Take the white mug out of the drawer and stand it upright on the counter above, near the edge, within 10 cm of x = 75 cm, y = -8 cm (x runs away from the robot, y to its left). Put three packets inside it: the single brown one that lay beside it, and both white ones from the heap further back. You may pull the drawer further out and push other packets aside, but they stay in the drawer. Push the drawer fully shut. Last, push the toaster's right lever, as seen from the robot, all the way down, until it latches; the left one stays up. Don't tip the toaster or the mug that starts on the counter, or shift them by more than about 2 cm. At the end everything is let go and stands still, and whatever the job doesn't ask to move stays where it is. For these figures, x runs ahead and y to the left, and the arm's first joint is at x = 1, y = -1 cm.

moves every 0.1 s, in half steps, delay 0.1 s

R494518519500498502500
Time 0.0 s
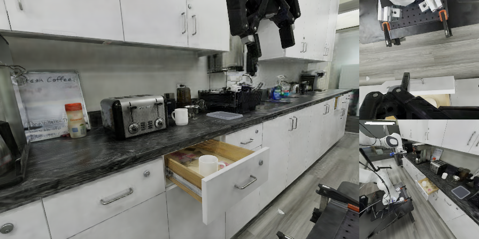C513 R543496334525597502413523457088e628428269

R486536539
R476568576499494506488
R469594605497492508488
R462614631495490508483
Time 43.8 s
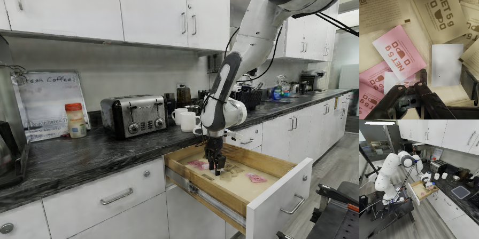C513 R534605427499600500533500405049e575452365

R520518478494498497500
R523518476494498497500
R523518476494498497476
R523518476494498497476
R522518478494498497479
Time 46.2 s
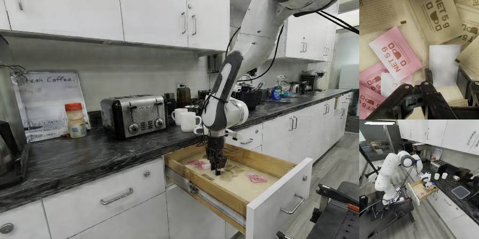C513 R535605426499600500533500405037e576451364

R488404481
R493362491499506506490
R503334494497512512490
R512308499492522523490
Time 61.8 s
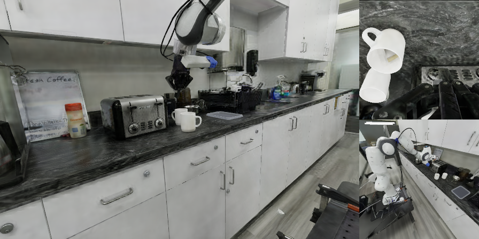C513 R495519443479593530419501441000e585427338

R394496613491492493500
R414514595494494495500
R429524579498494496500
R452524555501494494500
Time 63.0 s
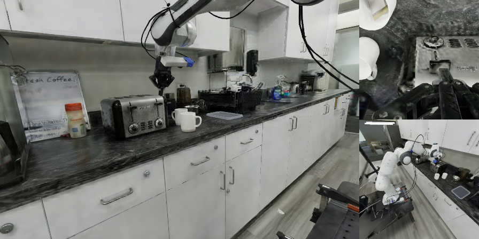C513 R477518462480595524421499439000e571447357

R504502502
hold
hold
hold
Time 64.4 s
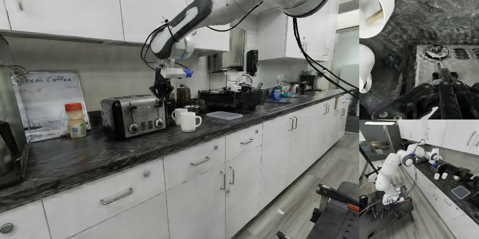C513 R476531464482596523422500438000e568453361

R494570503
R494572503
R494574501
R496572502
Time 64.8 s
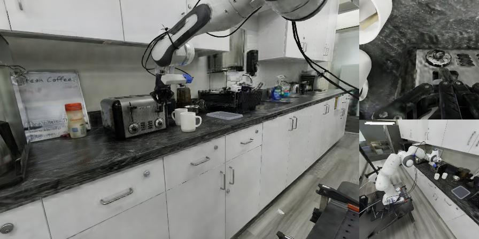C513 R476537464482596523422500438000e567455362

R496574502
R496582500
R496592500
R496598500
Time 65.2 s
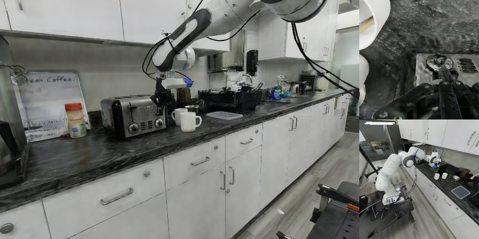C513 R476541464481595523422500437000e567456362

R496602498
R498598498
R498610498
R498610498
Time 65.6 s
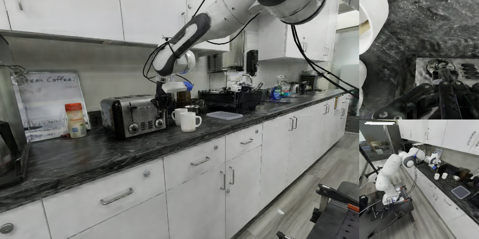C513 R476544464481595524422501437000e567457363

R498610498
R498608498
R498608498
R498608498
R498608498
R498608498
R498608498
R498608498
R498608498
R498608498
R498608498
R498608498
R500500500500500500500
hold
R500492500
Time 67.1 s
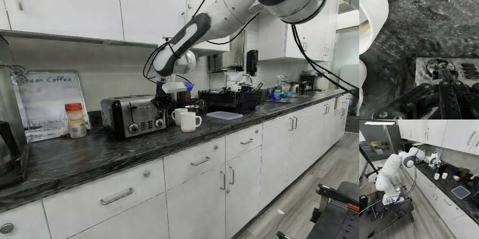C513 R476544464481595524422501437000e567456362

R500494500
R500494500
R503466494
R505440490500502502500
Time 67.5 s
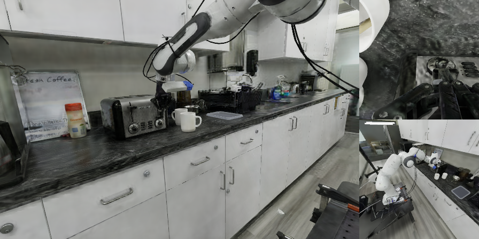C513 R476543465481595524422501437000e567456362

R524406464
R545382436
R566382408507502511540
R564414408507502511540
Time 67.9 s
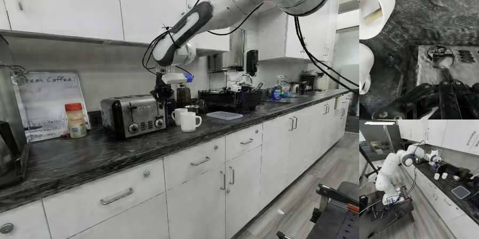C513 R477532464480594527423502437001e569451359

R580426392516504520540
R575450397518504522540
R573464401520504524540
R561480416510506517540
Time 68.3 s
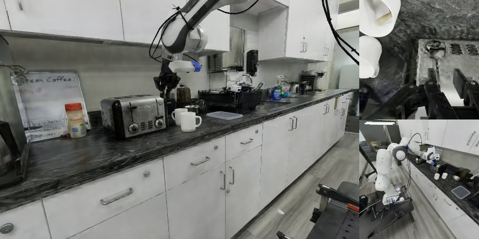C513 R483519456473590535423503436033e578436348

R547492435505506513540
R531498453499506508540
R519500468499506508533
R513500475497506508524
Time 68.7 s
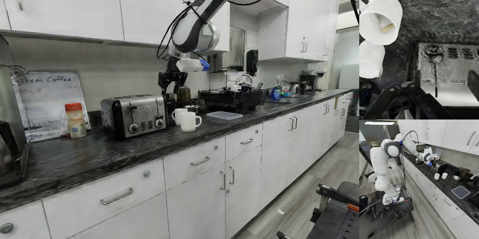C513 R488518450471587539423503436068e583429341

R510500479499506508515
R512502479497504506507
R510504483
R507504487
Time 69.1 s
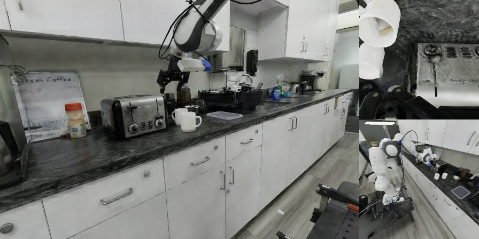C513 R489517448469586539422500438088e584428339

R503502494
hold
R498502504
R496502504
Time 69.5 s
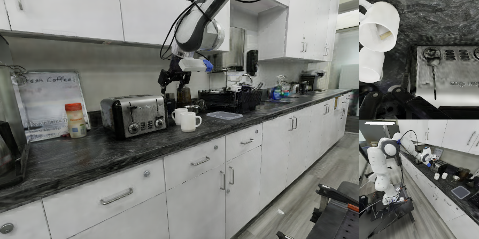C513 R490517446469587539421500438088e585427338

R496502504
R496502504
R496502504
R496502504
R496502504
R496502504
R496502504
R498502504
R498502504
R497500506
R497500506
R498498504
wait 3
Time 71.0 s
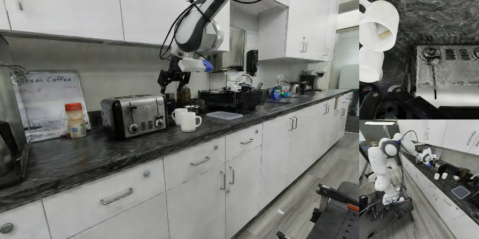C513 R490517447469587539421499438088e584427339

hold
hold
hold
hold
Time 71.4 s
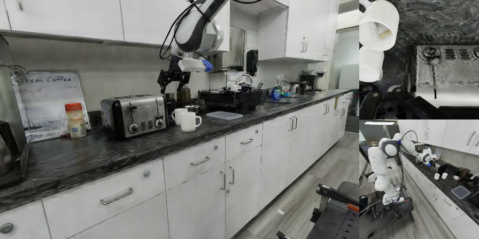C513 R490517447469587539421499438088e584427339

done
